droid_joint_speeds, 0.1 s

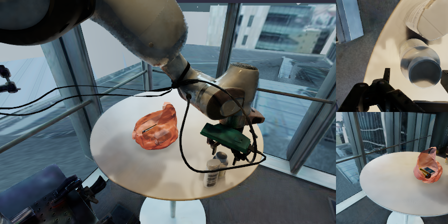R joints -22 36 -2 -101 -1 138 -23, 614 -260 77, 1 -1 -100, -4 100 -1, 74. Camera 163 -391 548, 63 56 -53, 66 -75 -1

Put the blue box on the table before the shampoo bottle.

[0.12, -0.38, -0.01, -0.08, -0.03, -0.30, 0.12, 0.16]
